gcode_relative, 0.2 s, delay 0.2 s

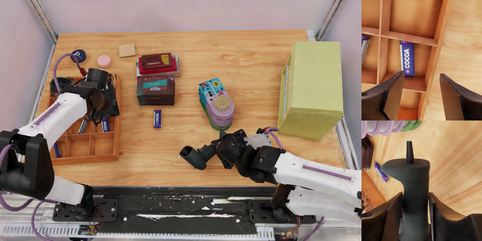R 186 -114 82, 70 16 -70, -58 -44 -68, 35. L 305 260 88, 46 10 -88, 25 -97 2, 49. Camera -187 -27 936, 48 3 -88, 1 -100 -3

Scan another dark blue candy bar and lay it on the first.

T1 G91 G1 X0.0 Y0.0 Z0.0 A0.0 B0.0 C0.0 S0.0
T2 G91 G1 X-0.7 Y5.4 Z-2.2 A-0.3 B-0.2 C0.3 S49.4
